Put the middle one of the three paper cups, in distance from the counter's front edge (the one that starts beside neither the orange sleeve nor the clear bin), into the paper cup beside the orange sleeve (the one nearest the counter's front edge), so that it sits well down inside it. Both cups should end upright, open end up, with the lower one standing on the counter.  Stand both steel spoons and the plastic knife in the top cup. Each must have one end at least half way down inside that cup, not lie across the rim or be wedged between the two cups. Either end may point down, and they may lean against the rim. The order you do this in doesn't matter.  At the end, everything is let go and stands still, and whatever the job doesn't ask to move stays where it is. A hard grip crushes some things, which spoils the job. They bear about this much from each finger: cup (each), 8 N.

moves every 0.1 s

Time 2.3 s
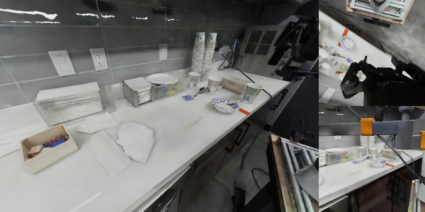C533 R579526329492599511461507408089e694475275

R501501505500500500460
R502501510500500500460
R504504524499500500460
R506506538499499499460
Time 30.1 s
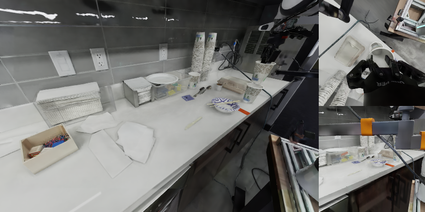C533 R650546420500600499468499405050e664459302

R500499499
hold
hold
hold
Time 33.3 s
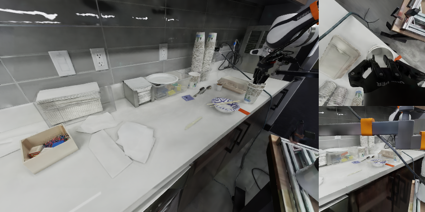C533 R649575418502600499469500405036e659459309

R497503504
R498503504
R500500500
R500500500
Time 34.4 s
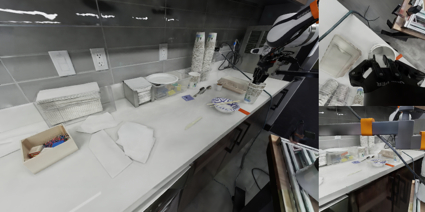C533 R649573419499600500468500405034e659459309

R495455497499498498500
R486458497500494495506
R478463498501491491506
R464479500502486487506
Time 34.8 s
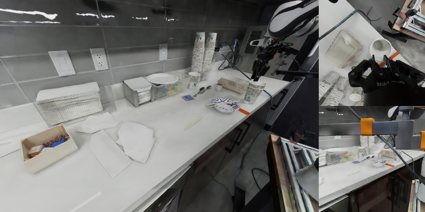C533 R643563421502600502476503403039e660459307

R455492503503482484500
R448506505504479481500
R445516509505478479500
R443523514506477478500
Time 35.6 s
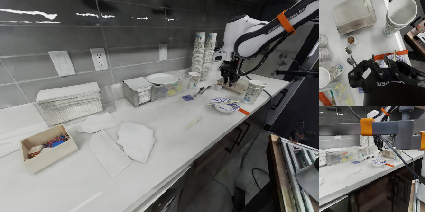C533 R607574424531593521530511405040e642461317

R440526524508476479500
R438525525509475479500
R435525526509475480500
R435523525509475481500
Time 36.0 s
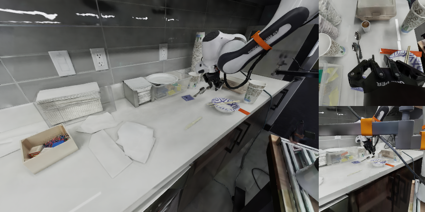C533 R589582428540584537558507419040e628465324

R436521525509476481500
R444515524509480484500
R451511522508483486500
R465504520506488489500
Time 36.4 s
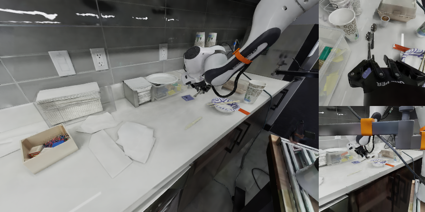C533 R571589431542575551576502435040e615472329

R476499517505492492500
R488495514504496494500
R496492511504499495500
R500491508503500496500
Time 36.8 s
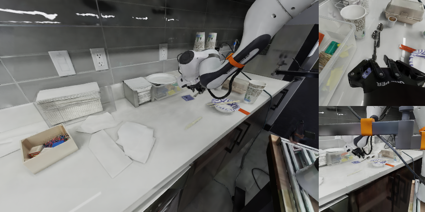C533 R566590434541573554579500439040e611475330

R502491506503501497500
R502492505503501497500
R503492505503501497500
R502494504502501498500
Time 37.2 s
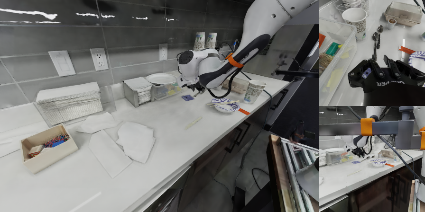C533 R567589435543571555579499439040e611475330

R501496503
R500499502
hold
R501502501
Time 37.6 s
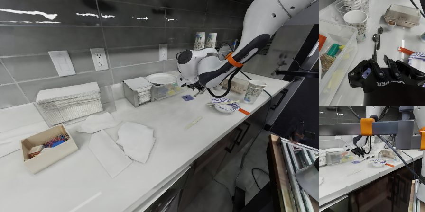C533 R567588435544570556579499439040e611475330

hold
hold
hold
hold
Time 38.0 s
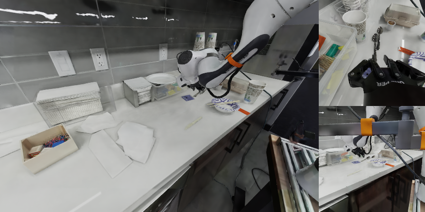C533 R567588435544570556579499438040e611476331

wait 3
R501503503
R502506506
R505514514500501500500
R506519520
R505519519
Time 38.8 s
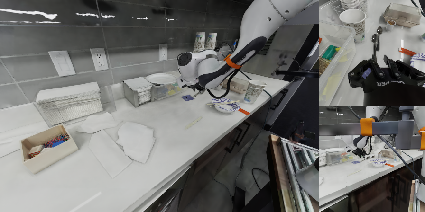C533 R569591438546570555578499437040e610477333

R503520519
R501518517500500501500
R500516515
R499513513
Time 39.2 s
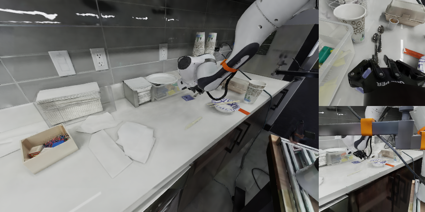C533 R571596442547570554577498436040e608480336

R499512511
R498511509
R498511507
R498511507501500502500
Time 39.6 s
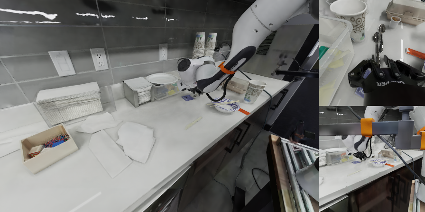C533 R571599443547570554577498436040e606482337

R498510506
R498509505
R498509504
R499509503
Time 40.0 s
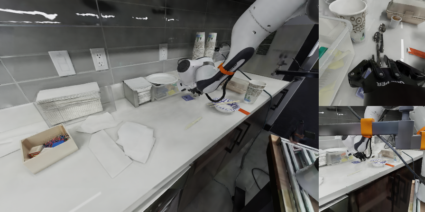C533 R571599444547570554576499435040e606483338

R499509503499499501460
R499509502499499501460
R499509502499499501462
R500510501499499501472
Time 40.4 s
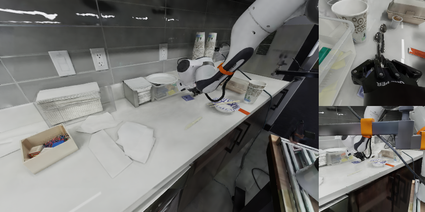C533 R570599445546570555577500436016e606483338

R502510500499499501482
R502509499499499501487
R502509499499499501487
R502509499499499501487
R502509499
R502509499
R502509499
R502509499
R502509499
R502509499
R502509498
R502509498
R502509499
R502509498
R502509498
R502509498
R502506498
R502503498
R503493498498499502490
R504484497497499502490
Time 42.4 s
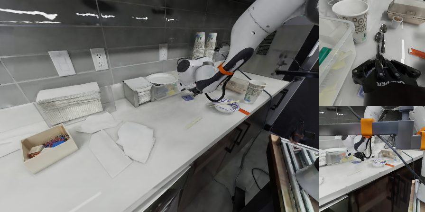C533 R571599445546569555577500436013e606483338

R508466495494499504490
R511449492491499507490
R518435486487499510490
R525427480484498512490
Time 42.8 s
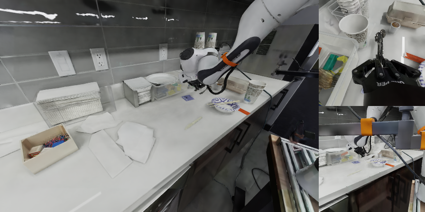C533 R572587447542575551576501435013e613477336

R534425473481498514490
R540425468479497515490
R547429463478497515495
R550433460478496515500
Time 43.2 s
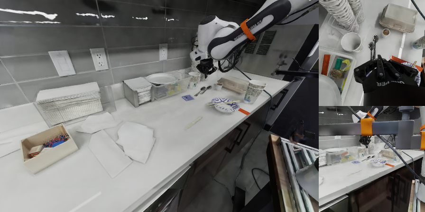C533 R583565444530589536576501435000e628467329

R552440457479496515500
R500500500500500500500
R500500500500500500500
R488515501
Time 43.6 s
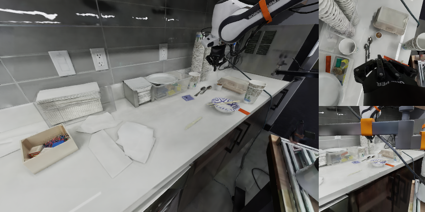C533 R591556441525592529576500435001e636463323

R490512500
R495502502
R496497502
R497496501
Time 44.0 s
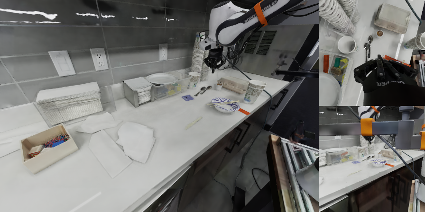C533 R590559442525592529576499435001e634464325

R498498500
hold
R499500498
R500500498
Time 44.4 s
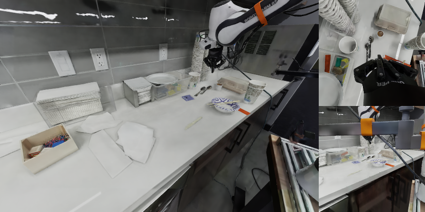C533 R589558442525592529576500435001e634464325

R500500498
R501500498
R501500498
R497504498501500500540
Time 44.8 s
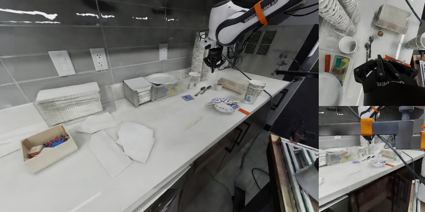C533 R589558442525592529576500435002e634464325

R494507497502500499540
R486517497504500496537
R481526497507501493527
R472541498511501490518
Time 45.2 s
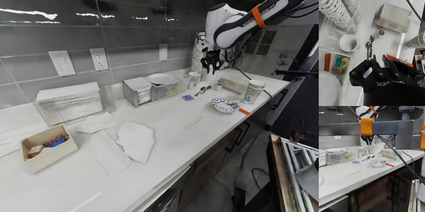C533 R585561441528590533576500435035e631465326

R465552499514501488509
R460560499515501487500
R458564500516501486500
R462556503515501488500
